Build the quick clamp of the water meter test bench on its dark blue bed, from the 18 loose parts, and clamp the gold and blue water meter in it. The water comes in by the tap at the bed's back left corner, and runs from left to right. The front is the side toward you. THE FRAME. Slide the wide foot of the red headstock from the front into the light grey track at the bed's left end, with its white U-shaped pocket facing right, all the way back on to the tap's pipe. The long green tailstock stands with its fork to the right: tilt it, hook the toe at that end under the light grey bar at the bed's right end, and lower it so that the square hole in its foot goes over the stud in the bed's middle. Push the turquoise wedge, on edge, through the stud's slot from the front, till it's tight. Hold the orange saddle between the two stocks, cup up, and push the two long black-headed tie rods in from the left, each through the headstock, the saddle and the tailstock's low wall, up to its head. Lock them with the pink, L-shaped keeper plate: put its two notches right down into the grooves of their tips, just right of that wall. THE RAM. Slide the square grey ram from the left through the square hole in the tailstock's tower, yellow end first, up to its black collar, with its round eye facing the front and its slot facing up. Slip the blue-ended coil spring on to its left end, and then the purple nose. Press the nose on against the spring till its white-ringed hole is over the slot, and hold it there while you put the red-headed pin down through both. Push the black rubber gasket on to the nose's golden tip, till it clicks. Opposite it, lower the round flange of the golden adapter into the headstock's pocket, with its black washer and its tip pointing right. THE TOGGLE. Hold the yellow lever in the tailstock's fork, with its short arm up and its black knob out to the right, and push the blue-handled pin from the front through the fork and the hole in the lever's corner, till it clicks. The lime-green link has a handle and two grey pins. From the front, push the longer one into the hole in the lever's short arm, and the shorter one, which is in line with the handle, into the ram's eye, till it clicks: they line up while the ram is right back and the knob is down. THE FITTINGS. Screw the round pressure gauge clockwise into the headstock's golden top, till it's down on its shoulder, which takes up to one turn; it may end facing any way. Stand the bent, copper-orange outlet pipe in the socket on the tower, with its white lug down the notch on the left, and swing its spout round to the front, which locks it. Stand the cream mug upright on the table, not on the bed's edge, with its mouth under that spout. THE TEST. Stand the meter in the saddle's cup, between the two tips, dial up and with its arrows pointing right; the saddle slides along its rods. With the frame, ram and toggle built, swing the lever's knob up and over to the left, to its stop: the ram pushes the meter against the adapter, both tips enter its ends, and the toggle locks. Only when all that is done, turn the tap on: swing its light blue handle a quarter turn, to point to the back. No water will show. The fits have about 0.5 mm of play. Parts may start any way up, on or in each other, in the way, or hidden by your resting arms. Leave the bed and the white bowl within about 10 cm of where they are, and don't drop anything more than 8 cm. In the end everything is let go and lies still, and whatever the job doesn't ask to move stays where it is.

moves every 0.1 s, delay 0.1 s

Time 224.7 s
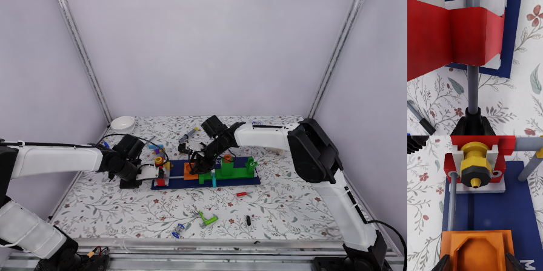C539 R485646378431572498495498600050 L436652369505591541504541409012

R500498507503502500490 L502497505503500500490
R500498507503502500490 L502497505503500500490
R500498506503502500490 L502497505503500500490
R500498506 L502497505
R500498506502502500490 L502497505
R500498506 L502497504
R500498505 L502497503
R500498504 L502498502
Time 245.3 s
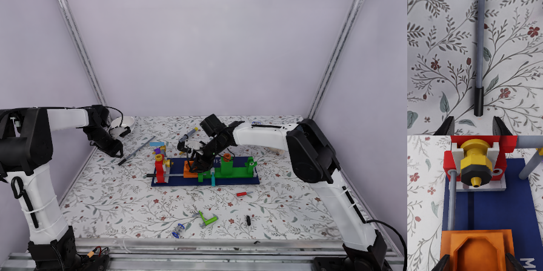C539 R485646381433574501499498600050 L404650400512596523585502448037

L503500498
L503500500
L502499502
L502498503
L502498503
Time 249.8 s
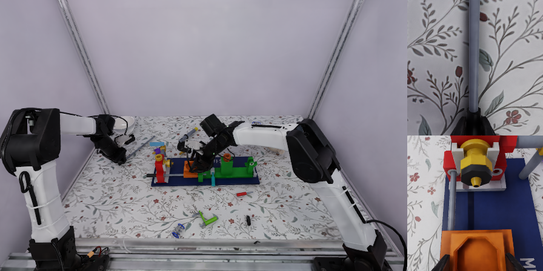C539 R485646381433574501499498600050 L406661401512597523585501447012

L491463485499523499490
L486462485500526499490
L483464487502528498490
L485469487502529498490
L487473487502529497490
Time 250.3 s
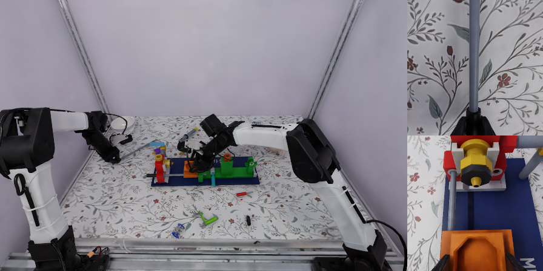C539 R485646381433574501499498600050 L402655396516597516570500429012

L490475487502529497490
L490476488502528497490
L491478488502528497490
L491479487502528497490
L491482487502529497490
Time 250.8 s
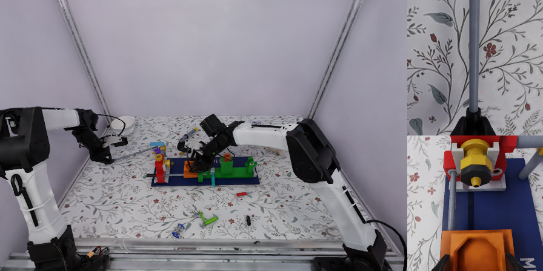C539 R485646381433574501499498600050 L397652392520597510546500411013

L491485487502529496490
L493487489502528496490
L495490490502526496490
L499494491501522496490
L501497492500518496490
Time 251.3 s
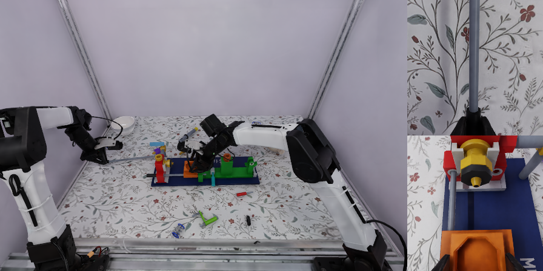C539 R485646381433574501499498600050 L394650390522597506518502402013

L504499492499513496490
L506500492498509495490
L508502491497507495490
L508502491497505495490
L508502491496504495490
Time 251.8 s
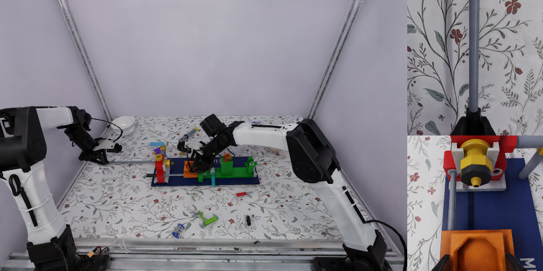C539 R485646381433574501499498600050 L394650389522597505505504400013

L507502492496503495490
L507501493497503495490
L506500493497502495490
L507500493497502495490
L506500493497502496490
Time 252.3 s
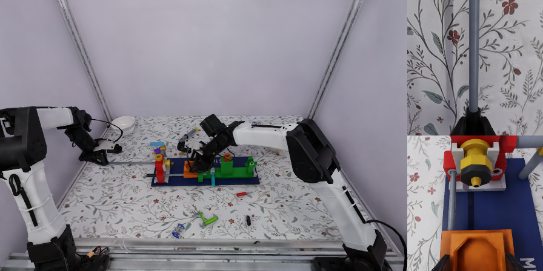C539 R485646381433574501499498600050 L394650389523597505504504400013

L505500494497502497490
L503500496498501498490
L501499498
hold
L499498502
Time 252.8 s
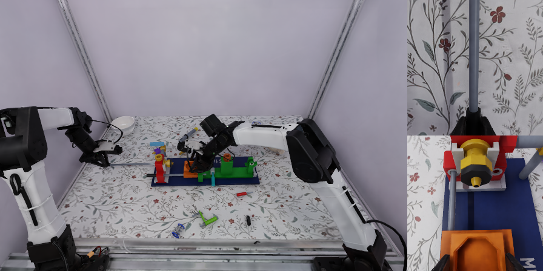C539 R485646381433574501499498600050 L396651386527596501502500400013

L498498502
L498498502
L498498502
L498499502
L498499502
L499499502
L499499502
L501500503
L504501504
L505501504
L506502503
L505502503
L505502503
L505502502
L504502502
L504502501
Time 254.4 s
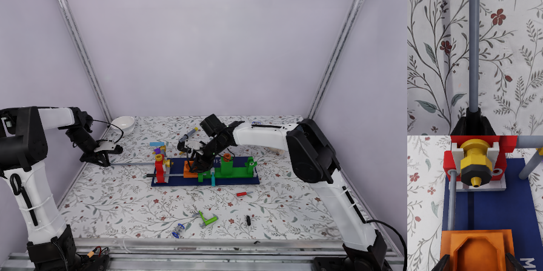C539 R485646381433574501499498600050 L397650387527596501502501400013

L503502501
L502502500
L500502498
L500502498
L500502497
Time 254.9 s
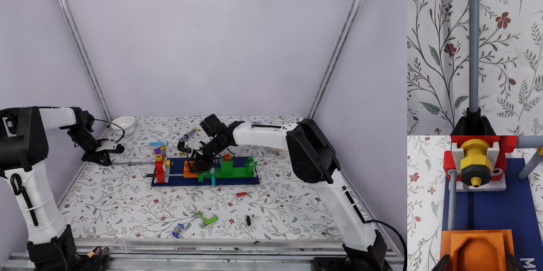C539 R485646381433574501499498600050 L398650388526596502503502400013

L500502497
L500501498
hold
hold
hold
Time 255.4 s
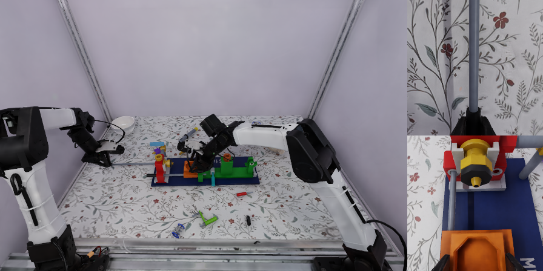C539 R485646381433574501499498600050 L398651387526596501503501400013

hold
hold
L500499499
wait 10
L500499500
L502499501
L502499501
L503499501
L503499501
L503499501
L503498501
L503498501
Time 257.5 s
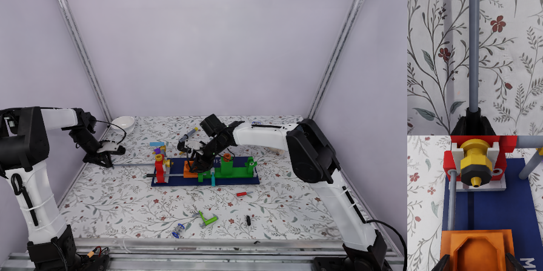C539 R485646381433574501499498600050 L399651387526596501502500400013

L503498501
L504498501
L503499501
L502499502
L501499501
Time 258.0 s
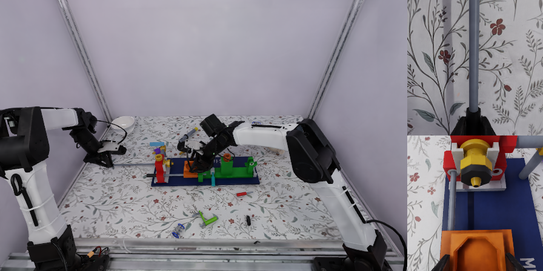C539 R485646381433574501499498600050 L400651387526596501502500400013

L501499502
L501499502
L501499502
hold
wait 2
L498499501
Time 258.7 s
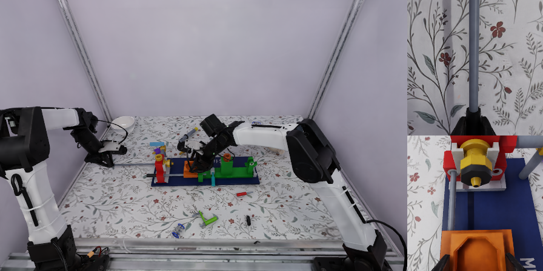C539 R485646381433574501499498600050 L401651387526596501502500400013

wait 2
L502500503501500499490
L504500505501501498490
L504500506
L506500505
L509500505
L509500505
L510500505
L509500503500501497490
L507500503
L506500503
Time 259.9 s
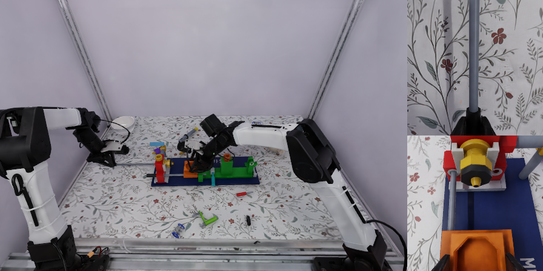C539 R485646381433574501499498600050 L403651387526596501501501400013

L505500503
L505500503
L505500503
L505500503
L505500503
L504500502
L504500502
L504501502
L504501502
L503501502
L503500501
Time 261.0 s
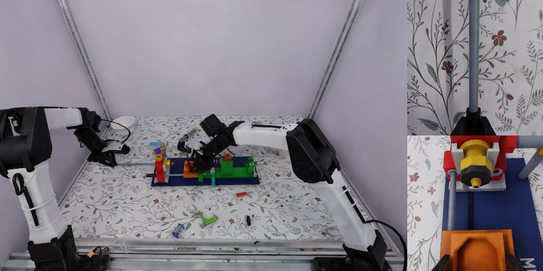C539 R485646381433574501499498600050 L403651388527596501500500400013

L502500501
L502499501
L502499501
L502499501
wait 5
L503499502
L504499504
L508499503501499499490
L512499502501498499490
L515499500
L516499500
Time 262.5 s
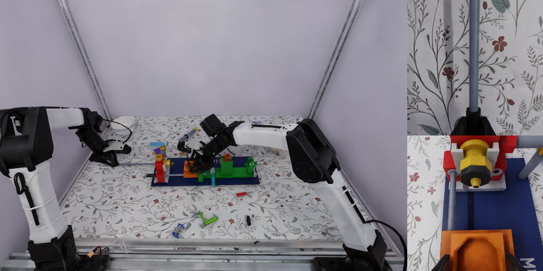C539 R485646381433574501499498600050 L405652388529596500500500400013

L514499499
L512498500
L509498500501498502490
L509497501
L507497501
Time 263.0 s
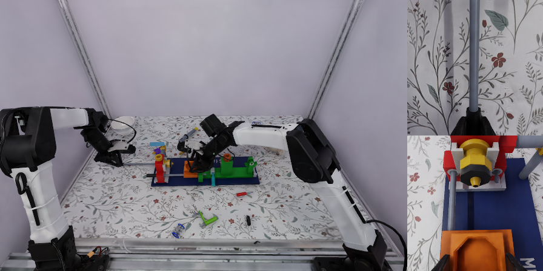C539 R485646381433574501499498600050 L410652388530595499500499400013

L506497500501499502490
L505497499501499502490
L504497499501499503490
L502497499502499503490
L500497500502499503490
